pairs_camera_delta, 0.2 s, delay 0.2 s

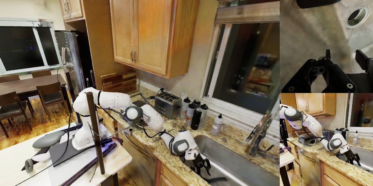R 455 577 898, 43 90 -9, 90 -43 9, 50. Camera 1089, 0 -90 -44

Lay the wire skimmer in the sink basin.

position x=-9 y=-90 z=-36 rotation rx=+0.4 ry=-5.4 rz=+0.2 grip=+1
